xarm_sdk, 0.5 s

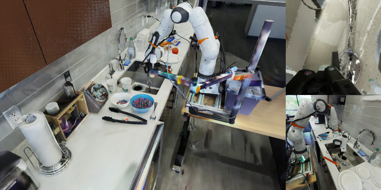R 493 -105 -35, 0 2 -100, 92 39 1, 50. Camera -17 1316 868, 31 -74 -60, -92 -38 0
arm.set_servo_cartesian([493.2, -105.0, -34.6, 179.6, -0.8, 113.3])
arm.set_gripper_position(477)

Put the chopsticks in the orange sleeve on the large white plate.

arm.set_servo_cartesian([406.5, -115.3, 54.7, 181.0, -15.6, 119.8])
